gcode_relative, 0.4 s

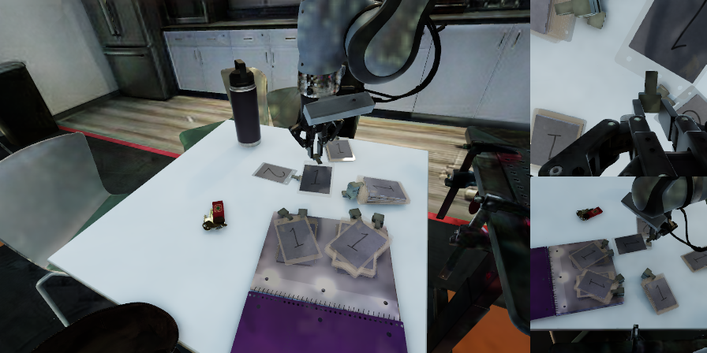R 545 -15 103, 1 -8 -100, 78 62 -4, 20. Camera 403 541 467, 37 -70 -61, -91 -42 -7

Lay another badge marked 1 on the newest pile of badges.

G91 G1 X4.3 Y-114.5 Z-1.0 A-1.6 B-0.3 C5.7 S0.0
